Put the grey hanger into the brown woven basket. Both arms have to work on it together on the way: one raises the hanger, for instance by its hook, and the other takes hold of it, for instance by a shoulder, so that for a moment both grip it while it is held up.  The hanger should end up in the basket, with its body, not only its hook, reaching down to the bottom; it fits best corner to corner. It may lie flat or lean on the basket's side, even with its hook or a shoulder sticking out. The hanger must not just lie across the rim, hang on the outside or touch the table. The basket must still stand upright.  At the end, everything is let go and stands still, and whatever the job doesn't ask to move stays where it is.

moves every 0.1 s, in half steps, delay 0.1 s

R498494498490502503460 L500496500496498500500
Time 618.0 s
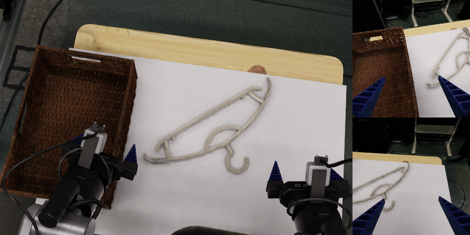C574 R573759299499557582600500501104e569718179 L466765314525560576595500468103e435718198

R496488498483504506460 L500494500490496501500
R493474507473508509460e541528576 L501484506486494504500e482514540
R491474507461512512462e558532620 L501480508482494504500e472516557
R484468518459512509475 L507476507478494504500
R480474522455514511491 L505476508476492505500
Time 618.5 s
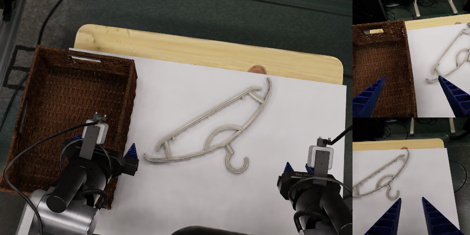C574 R571757298499578563599507492037e577721197 L466763313520572567596498473103e433721207

R477486529451516512500e593464687 L505472511478492504500e483516597
R477492531451518510500e672394684 L503472510476490505500e474508606
R491506529446518500500e628374677 L505474508476494505500
R493512531441522498500e546386664 L507476509476494503500
R490516535445522496500 L501478510476490505500e497488603
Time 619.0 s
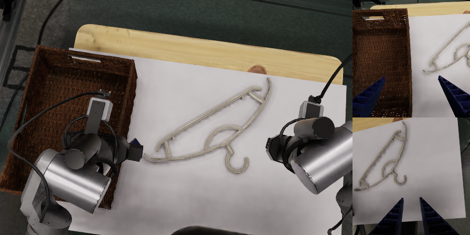C574 R563756304497598522596509472032e596709240 L467758314512586549598497482103e431723232

R482524534447522498500 L503476510476490505500e416440634
R468552552481526496500 L501478506475492507500
R461578567513530492500 L493480509475494509500
R457600561526528495500e468522498 L499480508475494507500
R464610558532528496500e470532485 L499478508475492507500e480416587
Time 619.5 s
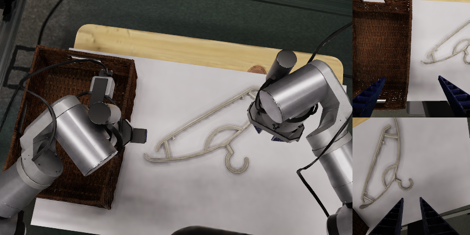C574 R555769318502600506586502449032e584700260 L468752314506596527600497492103e418709262

R481606544532526496500 L499480508479492506500e493430567
R481598532530526499500 L497484508483492506500
R494570519522520500500 L498490504486496504500
R494544505514512500500 L498492502490496503500e497466525
R502520504508506501500 L498496500e494474515
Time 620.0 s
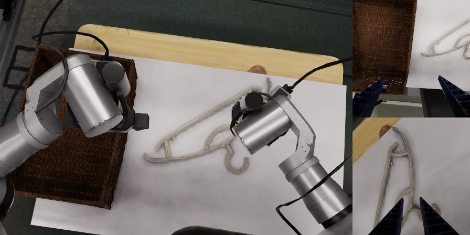C574 R551791329508595531573516433032e579709255 L468748315501600510600500498103e417695276

R498508498 L498498504
hold
hold
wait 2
R505526508
R510554517
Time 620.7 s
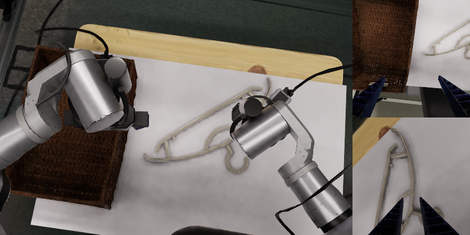C574 R551794329507594533572518433032e578710254 L468748315500600509600501499103e417692278

R510562517498502498500
R510558515
R505542511
R507528505
R502512504
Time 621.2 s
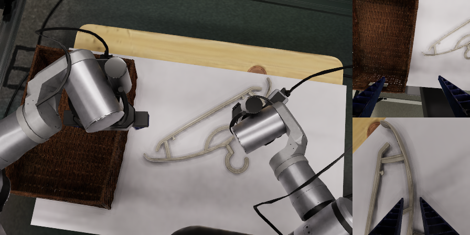C574 R553807333508594533572518432032e569708258 L468748315500600509600501499103e417692278

hold
hold
hold
hold
hold
hold
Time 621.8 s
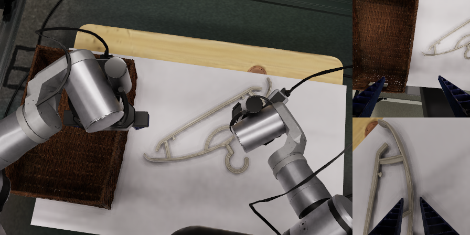C574 R553808334508594533571517432032e567708259 L468748315500600509600501499103e417692278

hold
R500500500500500500468 L500500500500500500460
R500500500500500500468 L500500500500500500460
R500500500500500500483 L500500500500500500460
R500500500500500500490 L500500500500500500471
R500500500500500500490 L500500500500500500483
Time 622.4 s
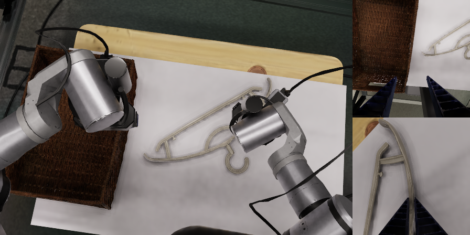C574 R553808334508594533571517432011e567708259 L468748315500600509600501499054e417692278

R500500500500500500490 L500500500500500500493
hold
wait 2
R500484500 L512502501500488498500
R500470498 L527502503502474496500
R500448498502512498490 L545502505501456494500
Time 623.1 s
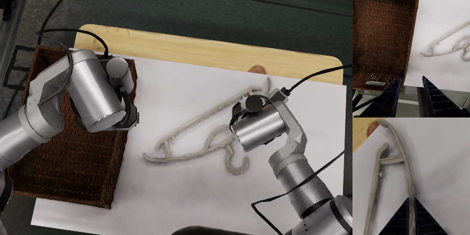C574 R553805334508594532571517432011e569708258 L470748315500600509600499506043e418693278

R499432494504524498490 L559502505501442492500e529496521
R493416491506528499490 L569506506501432490500e533494523
R496412484506530499490 L569510508501428490500
R493414477506530499490 L575516506501428490500
R494416468506530497490e520498496 L573520504501428490500
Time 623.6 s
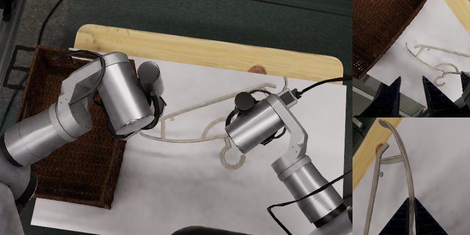C574 R553786330518593532553518417011e576709255 L487750317503599511578491562043e428696282

R494430464506526497490e518498496 L567534505501428490500e543514505
R494440462504522498490 L559546505499426490500e536512502
R494462466502516500490 L539558508500454496500
R495478476502510500490 L527568507500480498500
R498492486502506500490 L507572507500490500500
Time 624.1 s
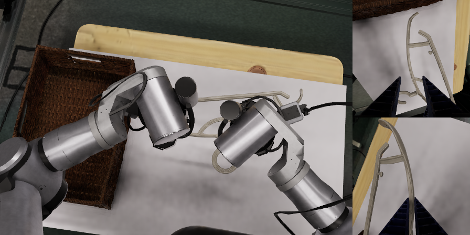C574 R552771322526592530535520408011e579710254 L503761319505599514532485594043e439702282

R498498496e513488509 L501568506e501508494
Re515484512 L496550504e500502498
R504496504 L494534505
L498516502
L498506498
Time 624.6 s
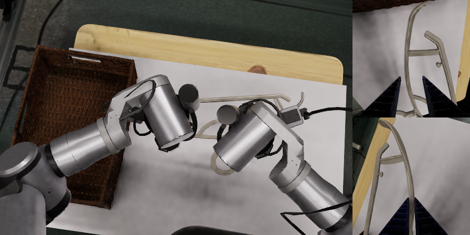C574 R552771321527591530533521408011e580708254 L504774320505599514529485594043e441704280

hold
hold
L495508494490498499460
L495512489477498496460
L496506496486498498472
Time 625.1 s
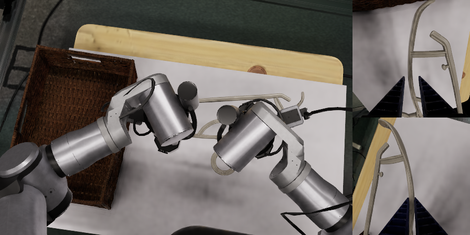C574 R552771321527591530533521408011e581708254 L503775319505600508529491595019e442704280

L496500504498498500491
L498500504500498500491
L498500504500498500492
L498498504
L498498502
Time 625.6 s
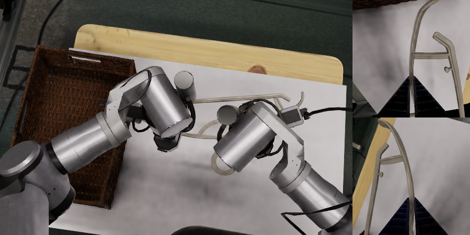C574 R552771321527591530533521408011e581708254 L503776319506600504528495596009e443704280

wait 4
R500498498500500500531
R500496496500500500531
R491474491500500500523
R484456484500500500505
R488434481502498500500e520476516 L491498505502510500492
R495424474504494500500e536466518 L477496511504518502492
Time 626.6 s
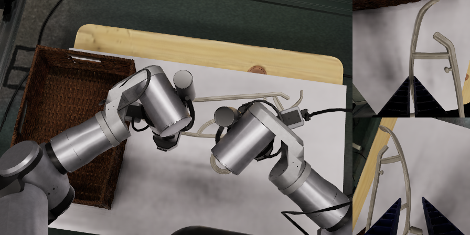C574 R550764318527592530533520408041e583707254 L503775319506600504529494595009e442703281

R535430472514484496500 L456492521508528503492
R564442465520476496500 L446488524510538503492
R576466463518478496500 L437484531511542505492
R568482474516480498500e601458434 L435480531511546505492
R550494482512486499500e577456453 L434476536512546503492
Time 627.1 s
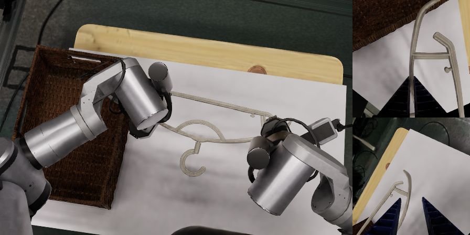C574 R564750310525586545547530417042e601701247 L489772326505599511559488580009e432699281

R535498486508490497500 L436476537512546503492
R513500492504494500500 L436474537513546505492
L436472537513544505492
R496498502 L436472537512544503492
Re507480511 L438474539512546503492
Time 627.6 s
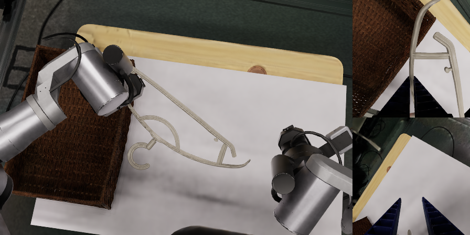C574 R570750308523583550552533421042e612695240 L472765336509598520588483545009e418690280

Re510476513 L436474541512544503492
L436474541510544503492
L434474544511544505492
L437472547513544505492
L439474551514544502492
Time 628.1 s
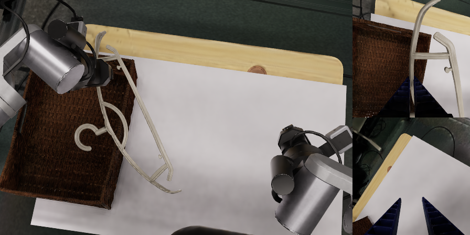C574 R570750308522583551552533422042e613692242 L456758347516596525599484500009e410682279

Re508476513 L439478551512542503492e496492500
Re508474513 L443484549510536503492
L455488543510532501492
L470494534508524501492
L480496522504514502492
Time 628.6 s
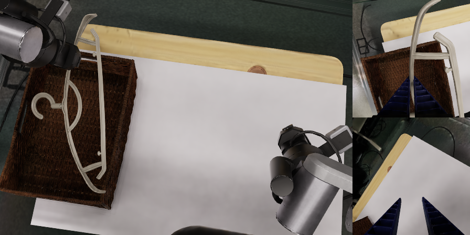C574 R570750308523583551552533422042e614690243 L442754359523593528592489462009e410680279

L493498511502506500492
Re505486508 L498498504
Re503488508
hold
hold
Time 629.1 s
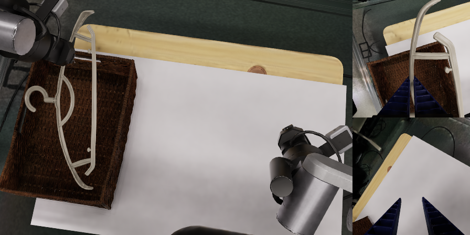C574 R570750308522583551552533422042e614688244 L440753361523593528590490458009e411679280

hold
L502518500
L502534498
L499560490498500498492
L497576490
L497582488498498498492
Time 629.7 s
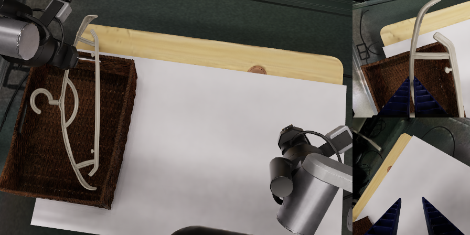C574 R570750308522583551552533422042e614688244 L441761361525592528590489457009e413683280

L495580489
L492576487500498498492
L495570489
L495556491
L497544492
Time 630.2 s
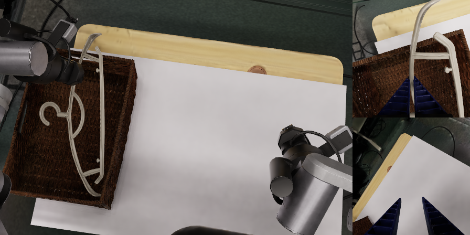C574 R570750308522583551552533422042e614688244 L441780359527592529590487458009e418691280

L497530494
L499520494
L498510498
L498504498
hold
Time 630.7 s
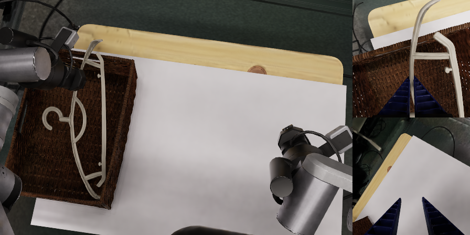C574 R570750308522583551552533422042e614688244 L440786358527592529590487458009e421694280

hold
hold
L500500500500500500534
L500498498500500500534
L498494498500500500525
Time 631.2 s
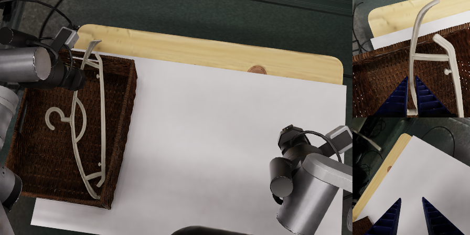C574 R570750308522583551552533422042e614688244 L440785358527592529590487458026e421693280

L495494494500500500507
L490472487
L486450481
L477416470
L473392459
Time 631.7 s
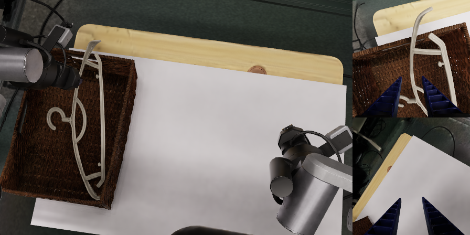C574 R570750308522583551552533422042e614688244 L438777355527592529590487459040e413690276

L475394458
L485408459
L492438467
L494460479
L498482486
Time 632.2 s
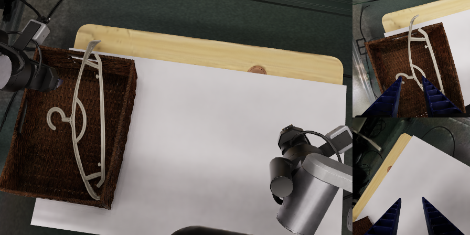C574 R570750308522583551552533422042e614688244 L432754346527592529590487458040e397677267

L500494496e500506496
Le502510500
hold
hold
hold
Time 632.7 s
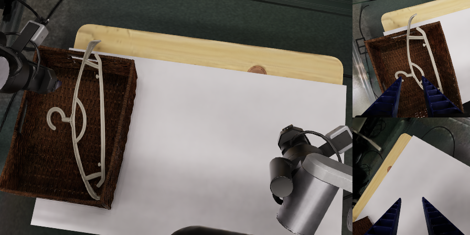C574 R570750308522583551552533422042e614688244 L432753345527592529590487458040e396677266

hold
hold
hold
hold
hold
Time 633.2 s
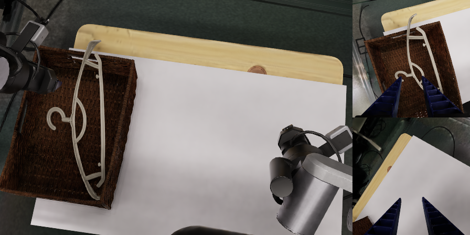C574 R570750308522583551552533422042e614688244 L432753345527592529590487458040e396677265

hold
hold
hold
hold
hold
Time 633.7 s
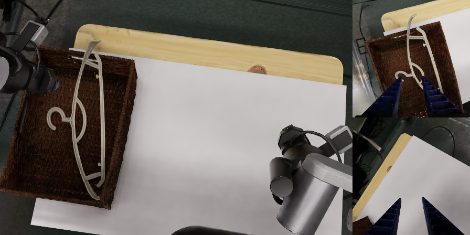C574 R570750308522583551552533422042e614688244 L432753345527592529590487458040e396677265

done
